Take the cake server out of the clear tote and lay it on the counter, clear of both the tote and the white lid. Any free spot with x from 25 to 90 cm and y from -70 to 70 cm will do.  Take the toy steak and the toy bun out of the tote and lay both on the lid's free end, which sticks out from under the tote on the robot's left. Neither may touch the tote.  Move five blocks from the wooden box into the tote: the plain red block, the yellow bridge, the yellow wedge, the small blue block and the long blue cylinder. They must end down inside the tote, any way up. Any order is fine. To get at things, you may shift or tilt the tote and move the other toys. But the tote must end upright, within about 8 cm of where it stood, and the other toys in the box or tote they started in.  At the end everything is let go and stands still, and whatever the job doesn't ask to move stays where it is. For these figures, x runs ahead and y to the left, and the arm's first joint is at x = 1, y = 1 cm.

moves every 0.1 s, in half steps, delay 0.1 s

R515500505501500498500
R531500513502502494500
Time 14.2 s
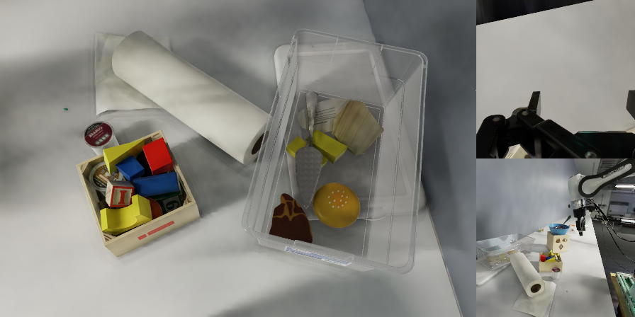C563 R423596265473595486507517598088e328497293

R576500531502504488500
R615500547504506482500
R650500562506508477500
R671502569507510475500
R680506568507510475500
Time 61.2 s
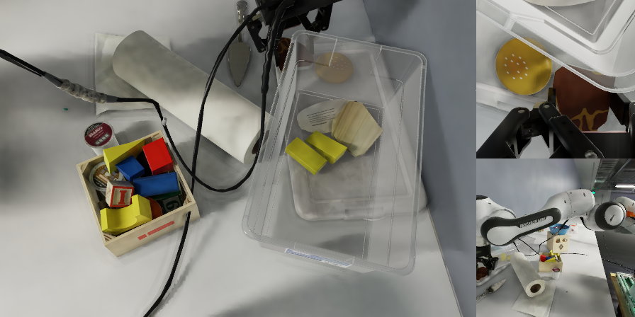C563 R524637369520597488405516472058e404561323

R513506500502504494490
R512502502502504494516
R512500502502504494516
R512500502502504494516
R512502502502504494509
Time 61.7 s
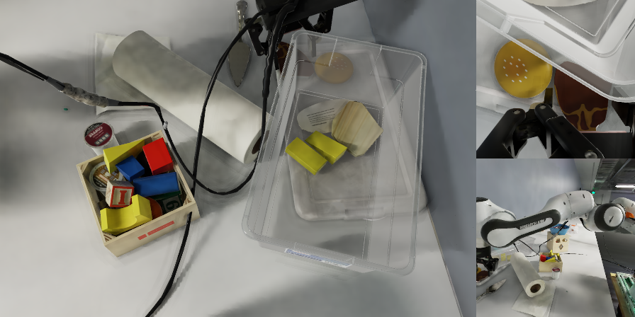C563 R524638369520597488405516472068e404562323

R509504503504504495500
R505504504
R501504503
hold
hold
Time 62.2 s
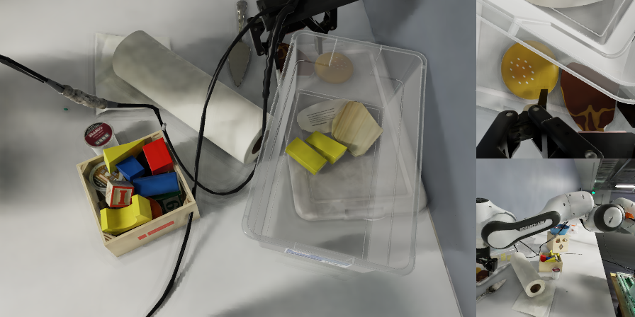C563 R526638369523597488405519474073e404562323

R496500501
R496500501
R496500499
R496500499
R496498499
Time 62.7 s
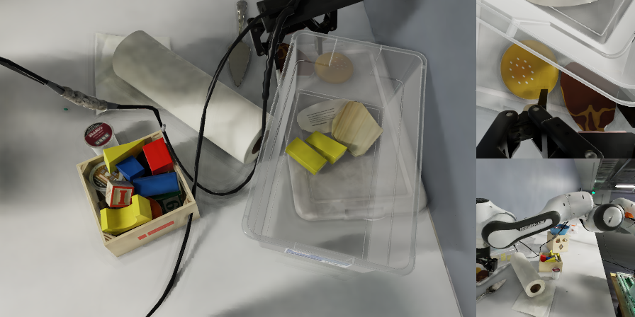C563 R526638369522597489405519475073e404562322

R496496499
R496496499
R497494497
R499494497
R499494497
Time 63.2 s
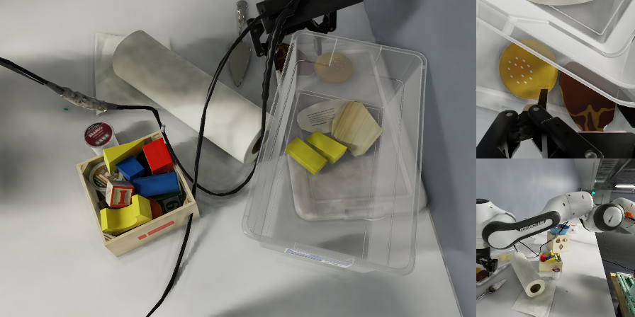C563 R526639369522597489405519475073e404562322

R499496497
hold
hold
hold
hold
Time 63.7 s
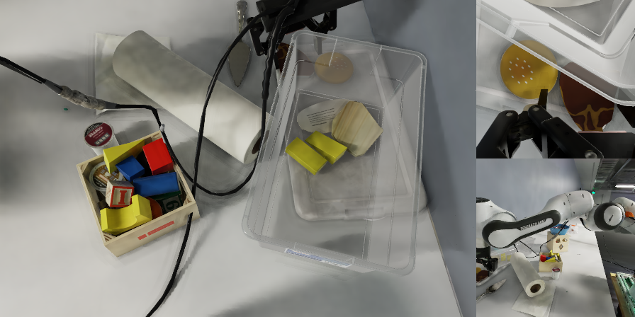C563 R525638369522597489405519474073e404561322

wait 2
R497484503
R496468505
R483426511
R469392515
R443372512
R424366505
R414394486498512506500
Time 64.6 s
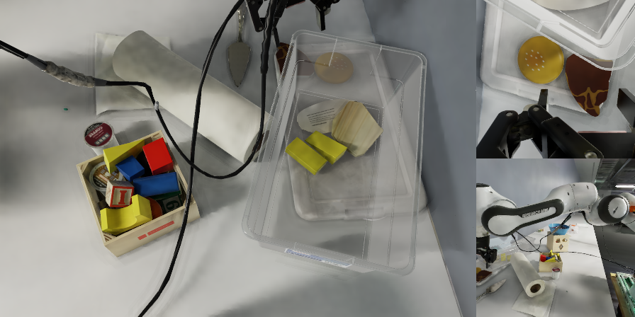C563 R524623371525596490406521474073e402553321

R411426468500522506500
R420460457504548508483
R429484454508570507483
R437496450511586506486
R445498451509592505495
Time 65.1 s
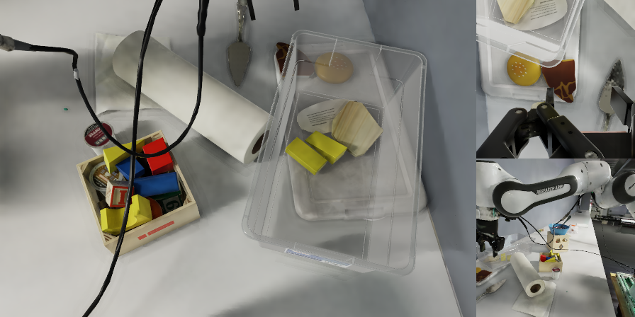C563 R512610367521597485402521497059e394535317

R446498449509596503500
R448496450509596503500
R448494450509598503500
R445492451509598503500
R445492451510598501500
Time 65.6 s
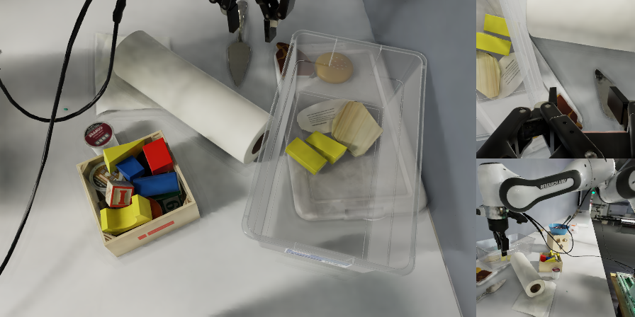C563 R503610356509598481418518555056e391529315

R445492453510596501500
R445492453510596501500
R445492453512596502500
R445492451510598501500
R445492451510598501500
